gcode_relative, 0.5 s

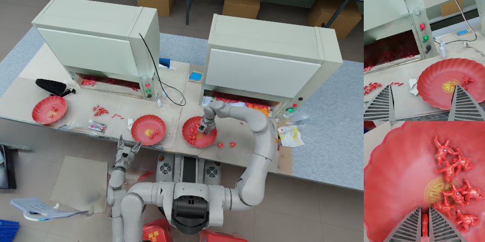R 504 -95 19, 0 0 -100, 56 83 1, 11. L 361 391 147, 92 3 -38, -10 -95 -30, 119. Camera -118 33 1321, 48 3 -88, 8 -100 0

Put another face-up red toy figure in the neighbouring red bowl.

T1 G91 G1 X1.3 Y-1.0 Z-0.2 A0.0 B-0.1 C0.2 S0.0
